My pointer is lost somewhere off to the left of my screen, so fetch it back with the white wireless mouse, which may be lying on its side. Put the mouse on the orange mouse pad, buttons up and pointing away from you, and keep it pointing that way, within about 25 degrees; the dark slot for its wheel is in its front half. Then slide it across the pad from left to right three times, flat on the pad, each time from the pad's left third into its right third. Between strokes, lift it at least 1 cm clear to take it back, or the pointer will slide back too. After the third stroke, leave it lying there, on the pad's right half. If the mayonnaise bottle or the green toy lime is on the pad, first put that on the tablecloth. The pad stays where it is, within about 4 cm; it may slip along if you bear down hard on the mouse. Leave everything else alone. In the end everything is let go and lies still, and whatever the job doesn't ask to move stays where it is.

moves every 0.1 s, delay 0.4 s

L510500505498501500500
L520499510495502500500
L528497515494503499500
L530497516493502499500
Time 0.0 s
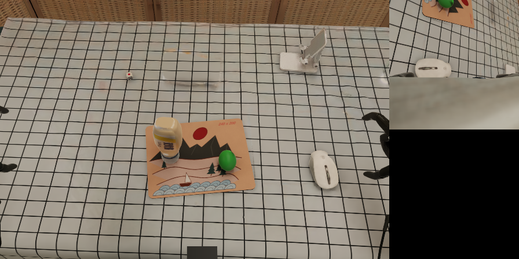C559 R586667339441571538499452588104e613598260 L398664344539575553488447584103e381597264

L533498517493503499500
L520498511496502499500
L519498510496502499500
L526499513494502500500
L535497517493503499500
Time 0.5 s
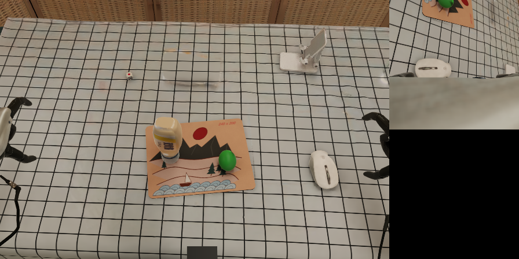C559 R586667339441571538499452588104e613598260 L410664350540580544492455589103e381593269

L521498510495501499500
L520498509496502500500
L527499511494502500500
L536496514493503499500
L522498508495502499500
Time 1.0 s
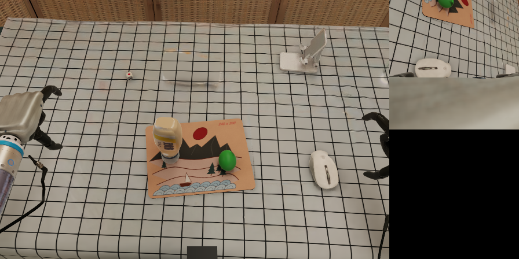C559 R586667339441571538499452588104e613598260 L422663355541584535495463593103e383590277

L523498504496502499500
L529499504494502501500
L539497506493503499500
L523498503496502499500
L523498501496502500500
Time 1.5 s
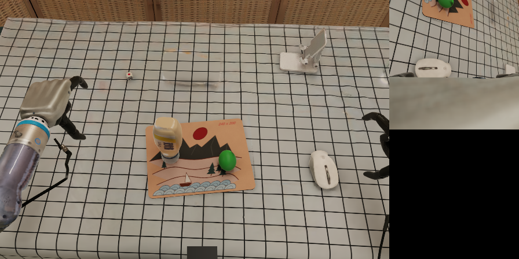C559 R586667339441571538499452588104e613598260 L435662360543586526499472596103e387588287

L530499499493502501500
L540497500493503499500
L524499500496501500500
L522499499496501500500
L525499499494502500500
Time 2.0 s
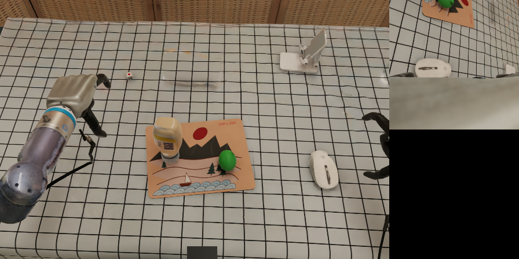C559 R586667339441571538499452588104e613598260 L447662361541590516502482598103e393586296

L528497499495503500500
L522498499496502500500
L517499500497501500500
L513499500497501501500
L511500500
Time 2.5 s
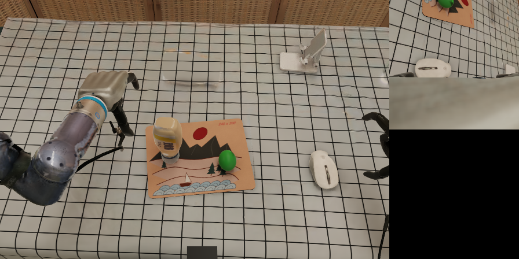C559 R586667339441571538499452588104e613598260 L463661360542591504506492600103e403583306

L509499500
L508500499498501500500
L507499500
L507499501
L507499500499500500500
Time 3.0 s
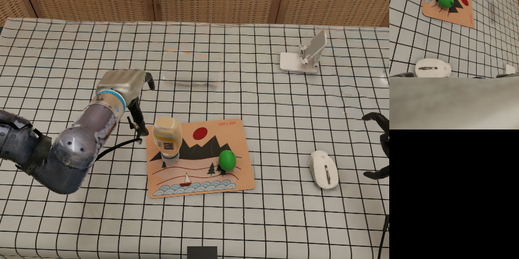C559 R586667339441571538499452588104e613598260 L470661360541591499508497600103e409581311

L505500499
hold
hold
hold
L502505499
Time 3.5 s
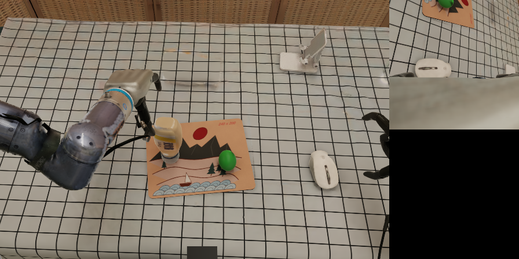C559 R586667339441571538499452588104e613598260 L474660359541591497509500600103e412581312

L504509497
L508517494500501500484
L510522493500500500484
L509521493499500500480
L507517496500500500486
L505511499501500500489
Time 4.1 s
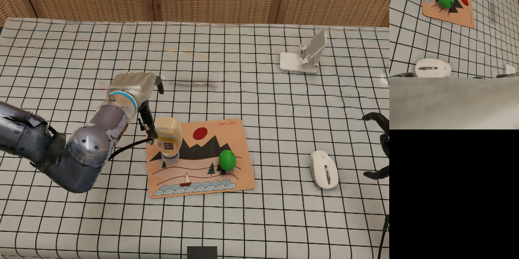C559 R586667339441571538499452588104e613598260 L475663358541591497509500600099e414583313

L504507499500500500494
L501503500500500500460
L500501500500500500460
L500500500500500500462
L500500500500500500468
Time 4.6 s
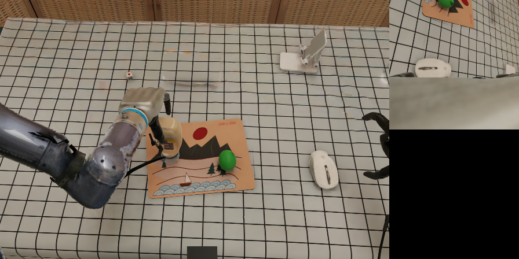C559 R586667339441571538499452588104e613598260 L479671356540591496509500600071e418592314

L500500500500500500468
L500500500500500500468
L500496500
L500493500
L500486501
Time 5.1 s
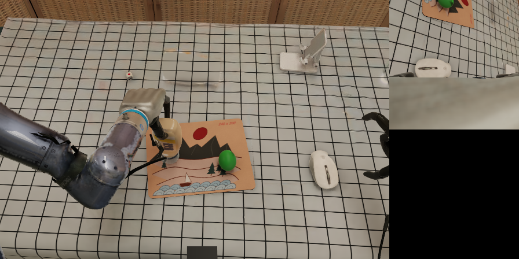C559 R586667339441571538499452588104e613598260 L479672356540591496509500600036e418592314

L500481502
L500483502
L500487502
L500493501
L500496501
hold
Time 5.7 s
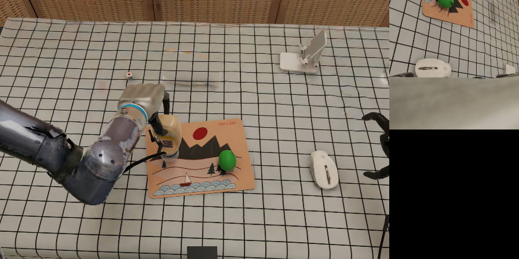C559 R586667339441571538499452588104e613598260 L479667356540591496509501600036e418589314

L500498501
L500498502
L500498502
hold
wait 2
L493500501
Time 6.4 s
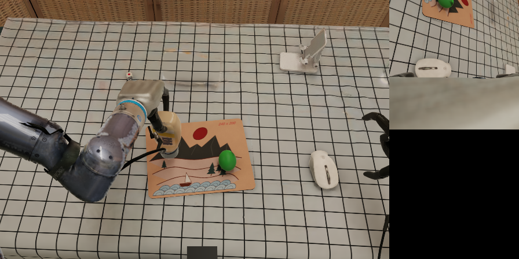C559 R586667339441571538499452588104e613598260 L479665356540591496509500600036e417586314

L485500501
L472501502
L465501503
L471501502
L472501502
L470501501
L471501502
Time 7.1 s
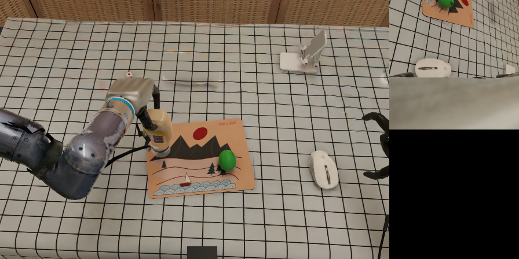C559 R586667339441571538499452588104e613598260 L472664357540591496510500600036e411584311

L471502502
L468502502
L469502502
L472505502
L469508502
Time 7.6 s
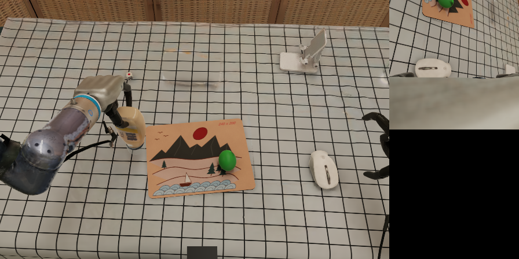C559 R586667339441571538499452588104e613598260 L458664359540591496510500600036e400578303

L473507501
L484512500
L491518499
L492517498
L497512498
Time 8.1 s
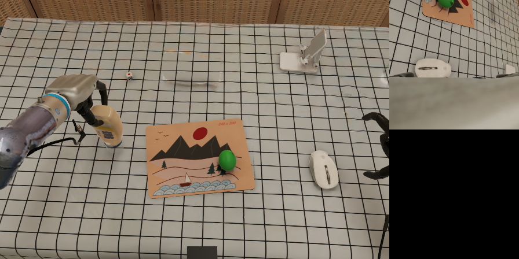C559 R586667339441571538499452588104e613598260 L443666361540591496509500600036e392575294

L500507499
L500504499
L500502499
L500502499
L499502499500500499540
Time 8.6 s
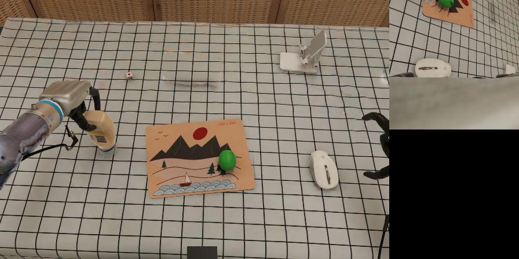C559 R586667339441571538499452588104e613598260 L439672361540592496510500600036e390579292

L499502499500500500540
L499501499499500500531
L500501499499500500509
L500501499500500500505
hold
hold
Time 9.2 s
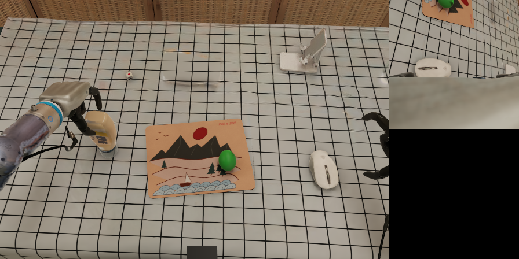C559 R586667339441571538499452588104e613598260 L439672361540591497509500600065e390580292

hold
L497494499
L495487500
L490478502500500500512
L487471502500500500512
L489475502500500500516
